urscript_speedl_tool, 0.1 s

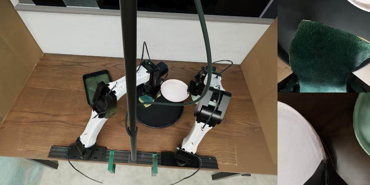R 338 827 562, -24 93 28, 91 31 -27, 3. L 82 768 496, 8 100 5, 83 -4 -55, 54. Camera 923, 2 83 56, 100 -2 0

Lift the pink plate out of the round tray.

speedl(in_tool([0.149, 0.076, -0.092, 0.14, -0.16, 0.52]), a=5) # right
rq_move(255) # right
speedl(in_tool([0.064, 0.005, 0.035, -0.01, 0.04, 1.24]), a=5) # left
rq_move(215) # left
